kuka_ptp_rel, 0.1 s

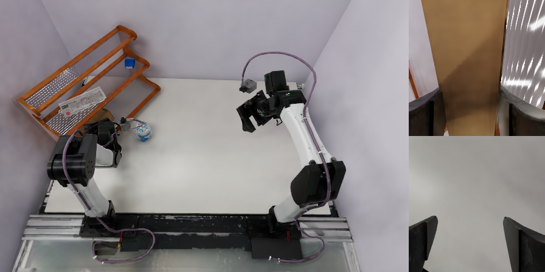R joints 10 91 89 -60 -17 -29, 348 -212 207, 40 37 -84, 68 -74 0, 80. L joints 3 102 28 53 -32 73, 376 437 73, 77 56 -31, -19 -26 -95, 50. Camera -184 1 969, 52 -4 -85, 0 -100 5

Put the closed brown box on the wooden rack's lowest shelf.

R: GRIP(79.6)
L: PTP_REL {A1 0.15, A2 0.16, A3 0.11, A4 0.04, A5 0.50, A6 0.21}
L: GRIP(31.6)
